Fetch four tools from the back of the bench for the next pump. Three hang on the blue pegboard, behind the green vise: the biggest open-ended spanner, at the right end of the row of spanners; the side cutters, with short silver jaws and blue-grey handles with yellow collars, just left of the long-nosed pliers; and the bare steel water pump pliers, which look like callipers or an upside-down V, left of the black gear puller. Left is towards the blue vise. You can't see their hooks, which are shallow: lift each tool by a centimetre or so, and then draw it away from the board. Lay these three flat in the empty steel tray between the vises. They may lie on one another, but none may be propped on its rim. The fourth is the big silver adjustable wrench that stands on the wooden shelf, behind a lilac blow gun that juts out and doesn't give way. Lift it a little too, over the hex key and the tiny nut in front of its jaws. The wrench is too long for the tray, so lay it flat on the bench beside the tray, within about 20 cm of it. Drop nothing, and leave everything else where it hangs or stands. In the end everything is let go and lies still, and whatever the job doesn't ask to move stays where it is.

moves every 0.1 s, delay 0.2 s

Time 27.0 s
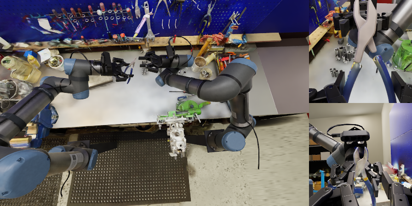C575 R488652357402479495494505600044 L467666346584549523528498404067

R531491551496532496500 L427511514488483516490
R530490553496534492500 L424517520487482517490
R531490555496535490500 L424519521487482517490
R531491556497536487500 L425523522486483516490
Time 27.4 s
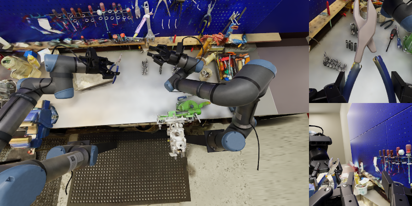C575 R498650374406485532531509595044 L444669350569566530545492411067

R531491556498535486500 L426525522486483516490
R528492553499533484500 L427529523486484517490
R527491551499531484500 L428531523485484517490
R526491549500529482500 L429534523485485517490
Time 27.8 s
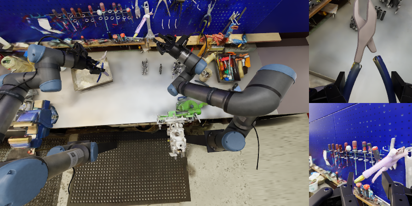C575 R509647395429502570570503571044 L417677358547583529565490425067

R526491550500529481500 L430535523485485517490
R525492551500529479500 L432539522485486517490
R524493552500528479500 L433541522484487516490
R520497549500524481500 L438547520485488515490
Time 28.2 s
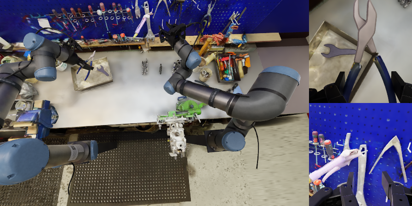C575 R520644417467517593591480536044 L388691367520596517581493442067

R517498546500519484500 L442551519486489515490
R512499535500513489500 L454554514490492511490
R509499526500508493500 L461554513492495508490
R504500512500504497500 L476542508496498503490
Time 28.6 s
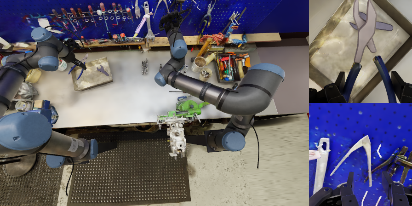C575 R525643431492520598592463516044 L370707373503600504588499453067

R502500505 L484531505498499502490
L493514502
L497508500
L499503499
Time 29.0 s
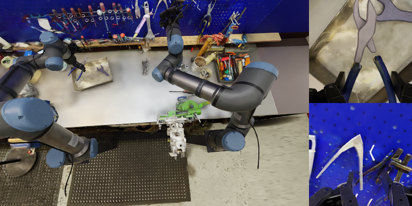C575 R527643434496521598591460512044 L364718376500600501589500454067

L499502499
L499502499
hold
hold
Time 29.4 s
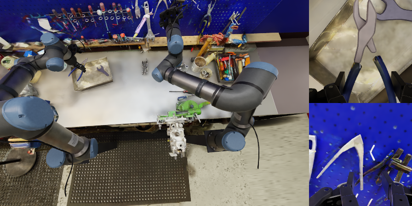C575 R527643434496521598591460512044 L364719376500600501589500454067

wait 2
R498501505500499500488 L500507500
R497503511500499500488 L500513500
R495508524500500499488 L501527500
R495512533 L501535501499499500490
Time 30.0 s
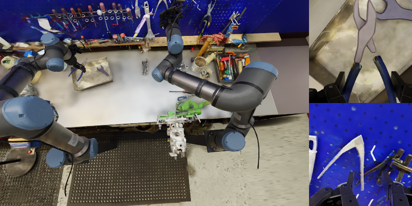C575 R526644436495521598591461513032 L363721376500600501589500454067

R494513539 L501546500
R495512538 L501549501
R497509530 L502544500
R499507523 L502536500
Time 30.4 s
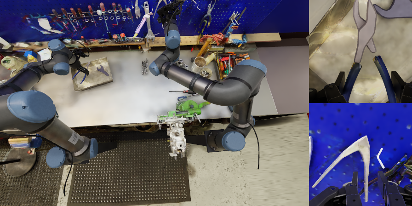C575 R523648449495521598591460513031 L363738376500600500589500455067

R500504514 L501523500
R500503510 L501517500
R500502505 L501508500
R501502503 L501506500
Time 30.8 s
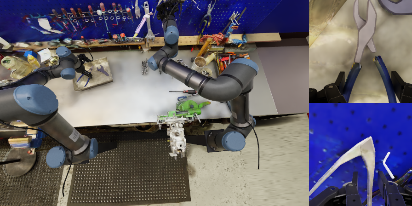C575 R523649454495521598591460513031 L364746376500600500589500455067

L501502500
hold
hold
hold
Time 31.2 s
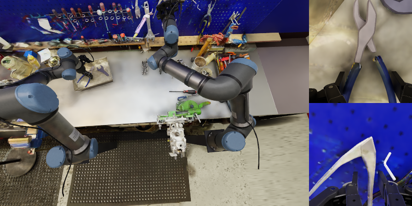C575 R523649455495521598591460513031 L364748376500600500589500455067

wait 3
R500499500500499500469 L500499500500499500514
R500499500500499500469 L500499500500499500514
R500499499500500500470 L500491500500500500514
R500498499500500500483 L500483500500500500509
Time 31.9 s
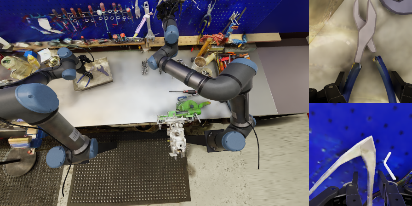C575 R523650455495521598591460513017 L364748376500600500590500456077

R500498499500500500483 L500469501
R499498500500500500483 L500460501
L500463501
L500473500
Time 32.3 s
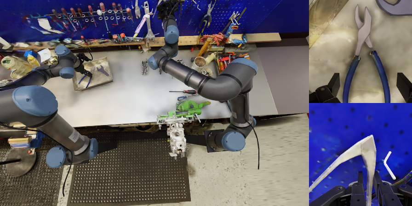C575 R523650455495521598591460513017 L364737376500600500590500456081

L500488500
L499494500
hold
hold
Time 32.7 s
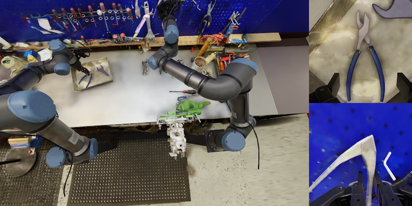C575 R523649455495521598591460513017 L364732376500600500590500456081

R500498500 L502493499502501498460
R500496500 L505486498504502497460
R501493498 L512472495507503493460
R501489497 L517462492509504491473
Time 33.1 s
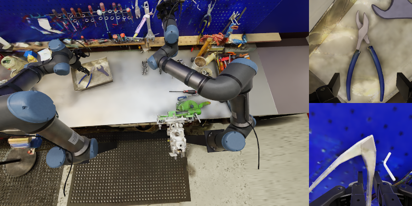C575 R523649455495521598591460513017 L365729375503600503589499454058

R503489491 L525452488512505488488
R504492487 L531450485513506487500
R509496475500498502490 L538450483514507486500
R514498467500496503490 L540451482513507486500
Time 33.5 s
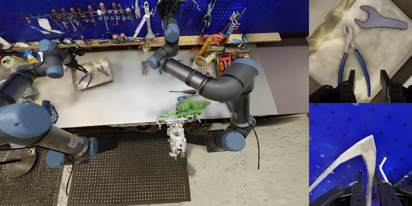C575 R524646452495521598591460513017 L373714372516598515586494449038

R519500452500491508490 L541456481513508487500
R522499443501487511490 L541459482512508487500
R519500435501480517490 L544461480513509487500
R516501434501476519490 L546459480513509486500
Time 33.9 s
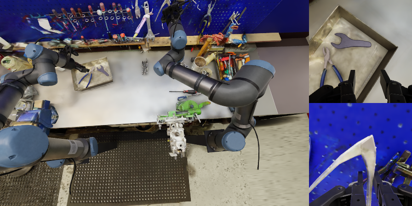C575 R529645437484520597592468522017 L388697365534590528579489439038

R506502432501473521490 L548460479513510486500
R500502430501471521490 L549461480513510486500
R488503429501469520490 L551463479513511487500
R481504428500468519490 L552463479513511487500
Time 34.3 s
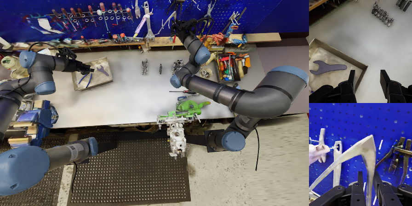C575 R532645412450510586585490551017 L406683358553577536568487428038

R469505431501467517490 L551466480512512487500
R463506434501467516490 L549468481511511488500
R454508439501466514490 L551470481511512488500
R450508442501466512490 L555470481512513488500
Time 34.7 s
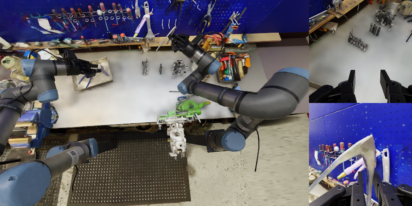C575 R521647383416491553553507585017 L427668350571559538554489416038

R447507448502466509490 L558473483512513487500
R447507452503468507490 L559476485511513488500
R443507455504468504490 L556483489508510490500
R440508456505467503490 L552488492506509493500
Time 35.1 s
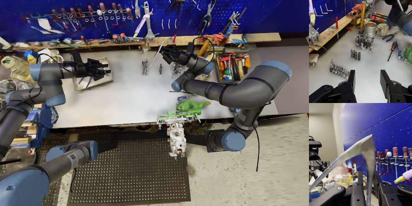C575 R504648366404480518517509598017 L445659344584543534540495408038

R441508460505468501490 L538494496504505495500
R445508463505470500490 L528497498503504497500
R460506474504479499490 L513499500
R472505482503486499490 L506500500
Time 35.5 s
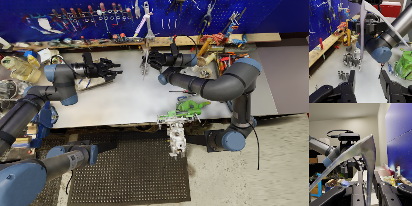C575 R483650351405478478476502597017 L460656342589534529532499405038

R488503493501494499490
R494502497
R500502501
R500502501
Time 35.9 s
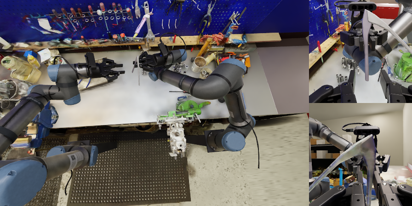C575 R476651346409479465464500593017 L462655342590534529531499405038

R500502501
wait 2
L503501502
L508502503
L519504505499499500500
L527506506
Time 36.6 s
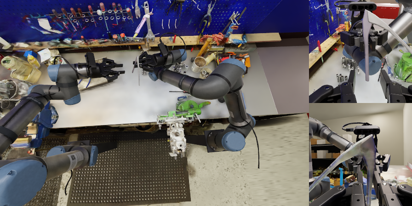C575 R476651346409479465464500593017 L463656342590534529531499405038

L530507508
L528507508499500499500
L523506507
L520506505
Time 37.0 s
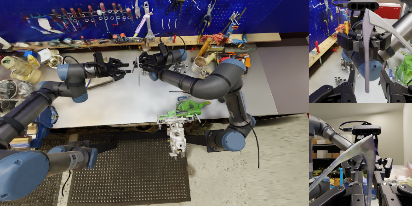C575 R476651346409479465464500593017 L472658345589534529532497405038

L513504503
L509503502
L503501501
L502500500
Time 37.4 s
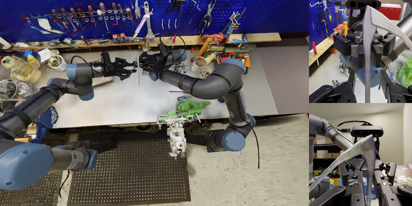C575 R476651346409479465464500593017 L477660347589534529532496405038

hold
hold
L501499500500500500462
L501498500500500500462
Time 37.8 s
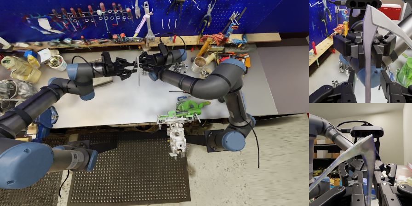C575 R476651346409479465464500593017 L478660347589534529532496405038

L501498500500500500463
L500499500500500500478
L500499500501500500486
L500499500501500500486
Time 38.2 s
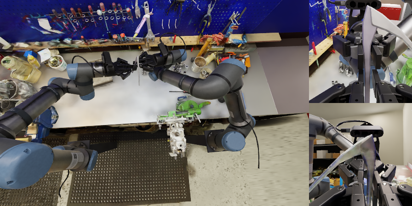C575 R476651346409479465464500593017 L478660347589534529532496405014

R501500500500500500519 L500499500501500500486
R502500500500500500519
R508502504500501500519 L499499499
R514503508500502501511 L497499499
